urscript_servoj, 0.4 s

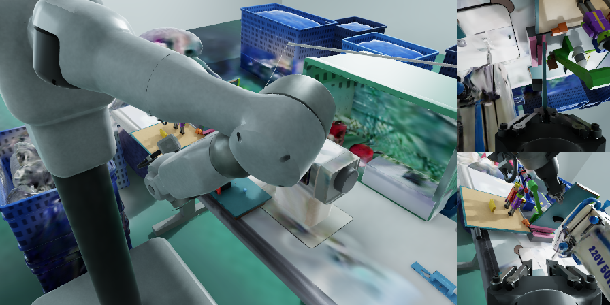R joints 11 18 -116 130 15 0 40, 302 -72 144, 63 65 -43, 76 -39 51, 23. L joints 33 -53 46 -121 119 -22 85, 457 104 181, 87 12 -49, 1 97 24, 6. Camera -124 -763 711, 50 65 -58, 80 -61 0
servoj([0.1881, 0.3212, -2.0164, 2.2692, 0.2701, -0.0054, 0.7031]) # right
rq_move(188) # right
servoj([0.5740, -0.9200, 0.8046, -2.1153, 2.0835, -0.3853, 1.4788]) # left
rq_move(238) # left

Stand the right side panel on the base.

servoj([0.1870, 0.3221, -2.0162, 2.2692, 0.2701, -0.0068, 0.7031]) # right
rq_move(187) # right
servoj([0.5763, -0.9197, 0.8065, -2.1083, 2.0921, -0.3790, 1.4748]) # left
rq_move(255) # left
